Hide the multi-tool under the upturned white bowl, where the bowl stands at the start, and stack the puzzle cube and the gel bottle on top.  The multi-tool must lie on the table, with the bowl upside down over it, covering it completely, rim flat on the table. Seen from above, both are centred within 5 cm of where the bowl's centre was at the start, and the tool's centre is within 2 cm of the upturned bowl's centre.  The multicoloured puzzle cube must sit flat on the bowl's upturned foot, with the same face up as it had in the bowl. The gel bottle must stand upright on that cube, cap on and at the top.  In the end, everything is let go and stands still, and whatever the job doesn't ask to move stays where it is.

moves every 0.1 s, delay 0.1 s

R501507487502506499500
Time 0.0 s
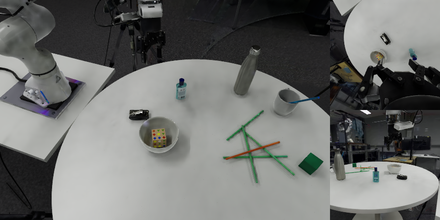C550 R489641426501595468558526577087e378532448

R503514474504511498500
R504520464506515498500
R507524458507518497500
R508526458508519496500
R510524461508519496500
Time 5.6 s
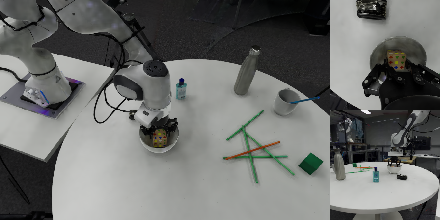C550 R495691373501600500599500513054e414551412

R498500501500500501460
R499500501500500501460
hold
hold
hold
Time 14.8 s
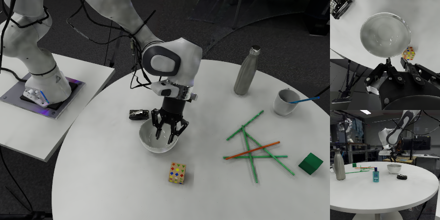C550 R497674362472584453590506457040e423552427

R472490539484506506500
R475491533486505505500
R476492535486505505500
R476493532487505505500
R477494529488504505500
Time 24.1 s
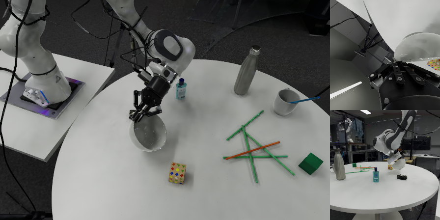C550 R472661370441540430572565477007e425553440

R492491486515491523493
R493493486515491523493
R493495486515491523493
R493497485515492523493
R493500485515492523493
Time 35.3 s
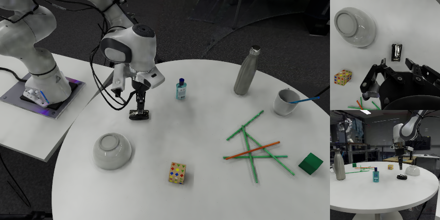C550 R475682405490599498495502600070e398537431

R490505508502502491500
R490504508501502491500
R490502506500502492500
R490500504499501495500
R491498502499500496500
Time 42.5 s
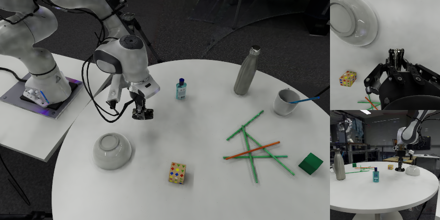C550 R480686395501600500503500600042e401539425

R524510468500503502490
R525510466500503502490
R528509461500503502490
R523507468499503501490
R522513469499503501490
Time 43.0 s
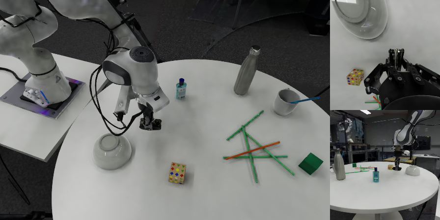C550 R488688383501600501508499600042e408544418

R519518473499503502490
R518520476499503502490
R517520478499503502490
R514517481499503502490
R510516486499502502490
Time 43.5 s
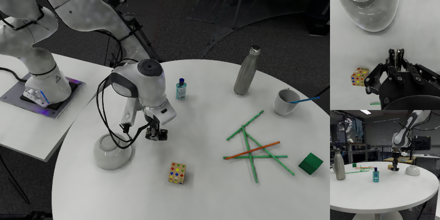C550 R493693375501600502511498599042e413550413

R507514491
R504513494
R503513496
R503512496498502501490
R503512496498502501490
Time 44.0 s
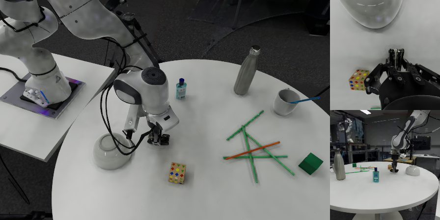C550 R494697374500600503511497599042e416553410

R504511496497502500490
R504508496497502500490
R505506496497501500490
R505504496497501499490
R505503496497501499490
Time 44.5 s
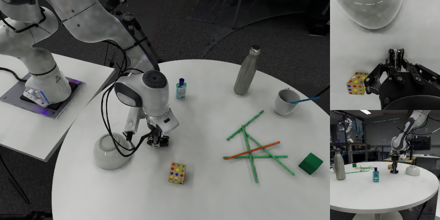C550 R494699374499600503512497599042e417554409

R505503496497501499490
R505503496497501499490
R505503497497501499523
R504502498498501500523
R502502500499500500523
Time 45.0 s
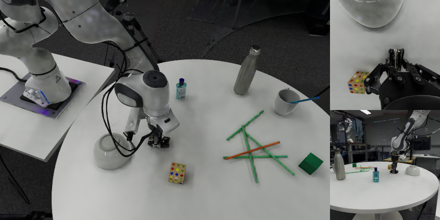C550 R495700373500600500513500599048e418555409

R501501500500500500518
R499502501500500500509
R498502500
R498502501
R498501501
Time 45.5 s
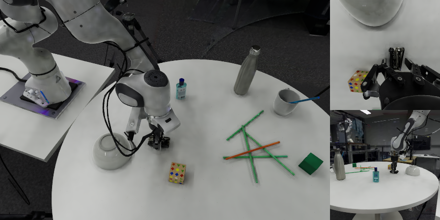C550 R495700373500600500513500599066e418554410

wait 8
R494480499500502500500
R489461498500503500500
R476454495500506500500
R462453495501509501500
R455460497502510502500
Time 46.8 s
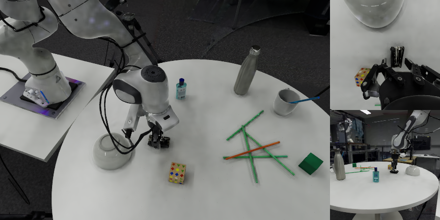C550 R493692370502600498517502599066e413550412

R449468498503511502522
R447472499503511502522
R449476499503510502520
R449475499503510502510
R449475499503511502500
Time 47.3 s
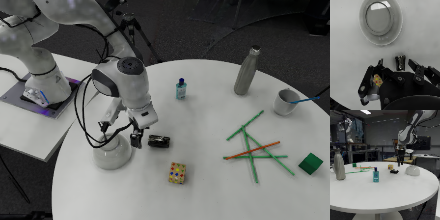C550 R477683366501600498529502596087e402542417

R452475499503510501500
R451474499502510501500
R454475499502509501500
R457477500503508501500
R465480502503507501500
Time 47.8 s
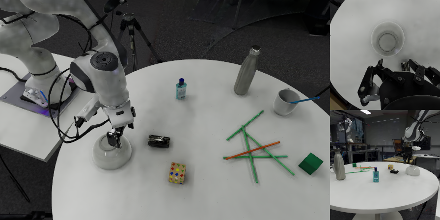C550 R462677363501600498541502591087e393537422

R470486503503506501500
R475490504503505501500
R478494504503505500500
R481495504503504500500
R483495503503504500500
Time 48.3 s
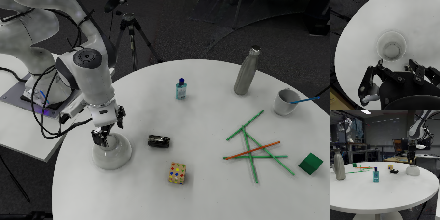C550 R453675362500600498546502589087e388535425

R486495502502504500500
R487495502502503500500
R487495502502503500500
R489495502502503500500
R492495502502503500500
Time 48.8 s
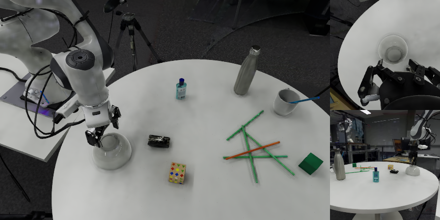C550 R449675361500600498549502587087e386534426

R495495502
R497495503
R497495503
R497495503
R497495503
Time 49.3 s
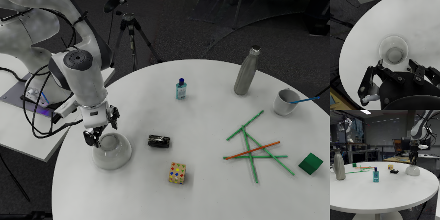C550 R449675361500600499551501586087e386534427

R497496503
R499498503
R500499502
hold
hold
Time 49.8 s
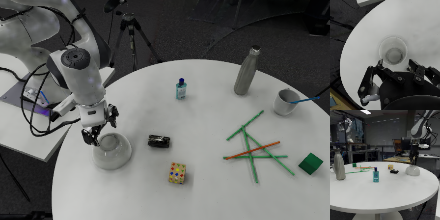C550 R448673362500600500552500586087e385534428

hold
hold
hold
R501516501
R502531502
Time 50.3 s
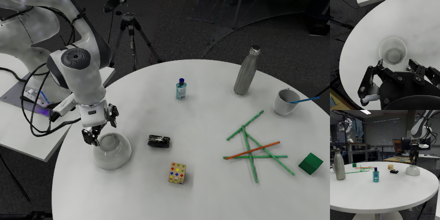C550 R448674362500600500551500586087e386534427

R503531502
R505532499
R506528497
R506520496
R507513495
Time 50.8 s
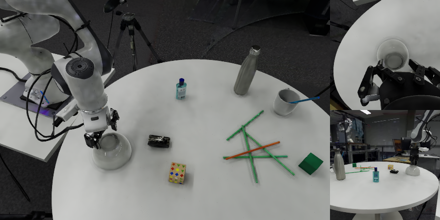C550 R447682364498600502551499586087e389536423

R507508495
R507505495498500498500
R507504495498500498500
R507504495498500498500
R506505496
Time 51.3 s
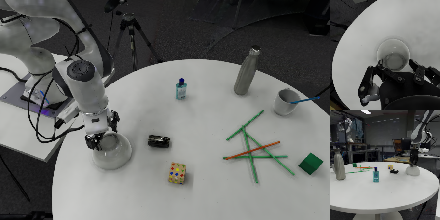C550 R447683363499600501551500586087e390536422

R504504498
R503503499
R502501499
R501500499500500500460
R501499498500500500460
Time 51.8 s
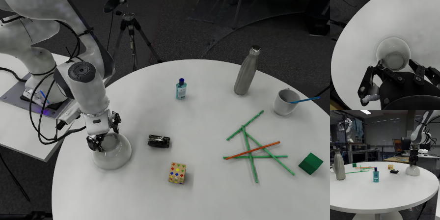C550 R448685363500600500551500586085e391537421

R500499499500500500460
R498501501500500500460
R498501502500500501460
R498501502500500501460
R498501502
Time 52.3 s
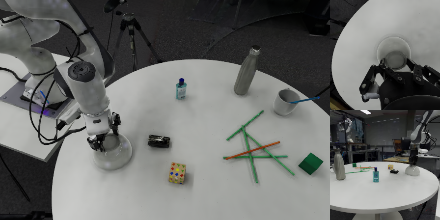C550 R449684362501600500551500586076e391537421

R498501502
R498501502
R498501502
R498488502
R498474502
R498460502
R498447501
R498451499
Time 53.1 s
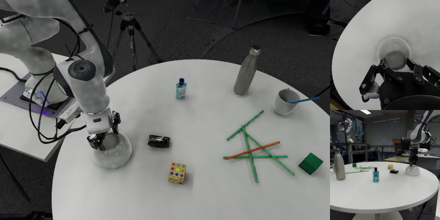C550 R449680363500600501550500586076e390536423

R497461500
R496474501
R495483502
R495488502
R495488501
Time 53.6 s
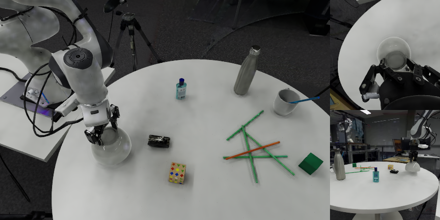C550 R449674363500600500550500586076e385534428

R496488501
R497490501
R498493501
R498497501
R499501500
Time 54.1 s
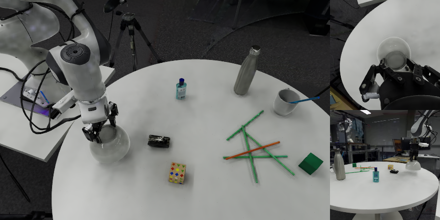C550 R449670363500600500550500586076e383533430

R499503500
R500503499
R501502498
R502502498
R502502498
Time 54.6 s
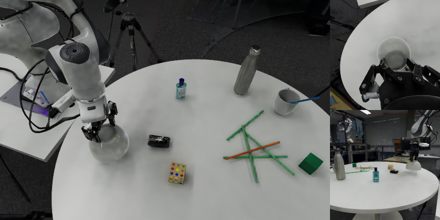C550 R448670363500600500551500586076e383533430

R502502498
R502502498
R502502498
R516496501
R529489503
R536486505
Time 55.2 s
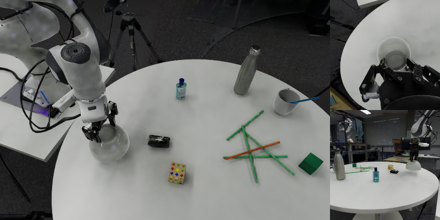C550 R450670363500600499551501586076e384533430

R543488507
R546493509
R548498509
R537501506
R538502506
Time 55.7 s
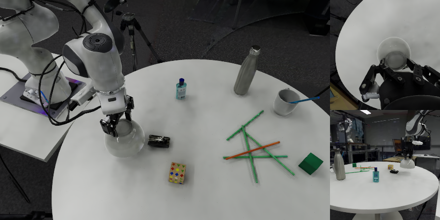C550 R466666367501600498551501586076e388534428

R540502506
R546501507
R537500506
R539504507
R540507507
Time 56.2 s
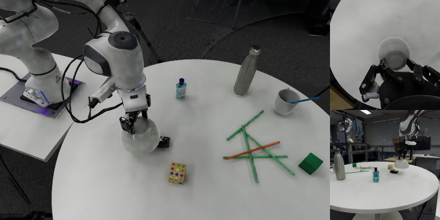C550 R480667370501600498551501586076e396537425

R545509507
R536508506
R529518504
R521525503
R516529501
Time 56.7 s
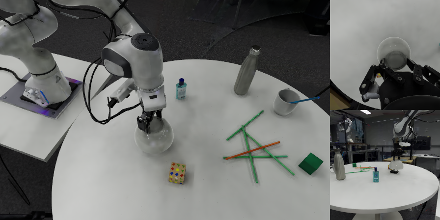C550 R491671372500600499551501586076e403541421

R516528501
R516524500
R514515500
R511512500
R509510499
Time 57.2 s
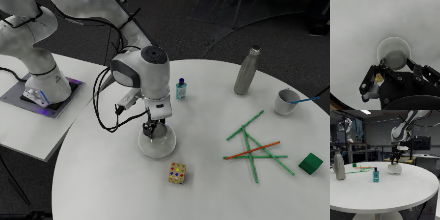C550 R494680373498600500551501586076e409545417

R507510499
R507510499
R506511499
R506511499
R506509499
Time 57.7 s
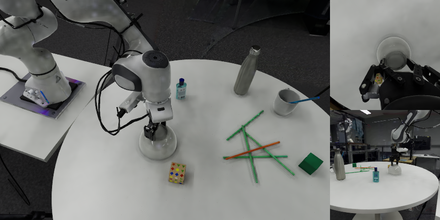C550 R494683373498600500551501586076e411547416

R506506499
R506504499
R505504500
R505504500
R504504500
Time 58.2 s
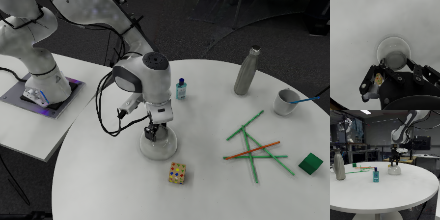C550 R495684372499600500551501586076e412547415

R503504500
R502504501501500499514
R501504501501500500512
R500504502501500500512
R499503501501500500506
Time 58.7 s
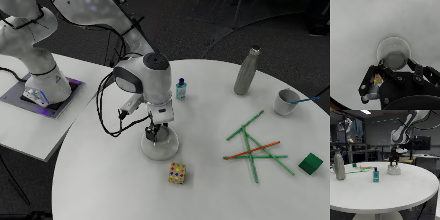C550 R496685372500600500551500586088e412548415

hold
R498498500
R498497500
R499497500
R499498501
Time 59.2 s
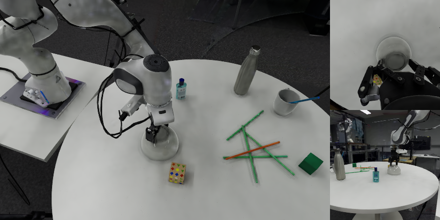C550 R496686372500600500551500586087e412548414

R499498501
R498498501
R498498501
R498498501
R498498501
R498498501
R498498501
R498499502
R498500502
R497500502
R497500502
R497500502
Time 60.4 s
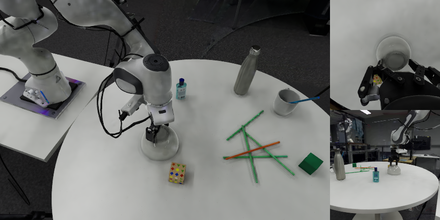C550 R496685372500600500551500586087e412548415

R498500501
hold
hold
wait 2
R505484489500497500500
R511468477500494500500
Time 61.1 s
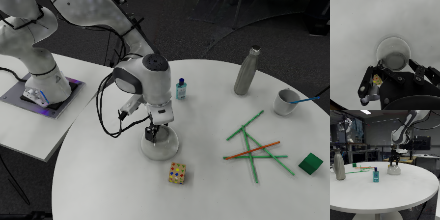C550 R495685372500600500550500587087e412548414

R517470464500492500493
R523480455500491500493
R525494452500491500494
R523506463500493500500
R525513462501493500500
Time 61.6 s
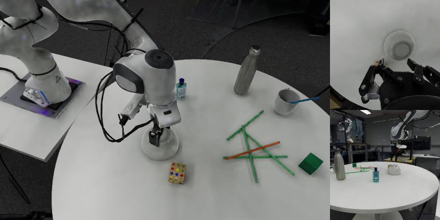C550 R499674359500600500541500591080e411549412

R527516460501492500500
R528514457500491500500
R526513460500492500500
R524515464500493501500
R521517469499494501500
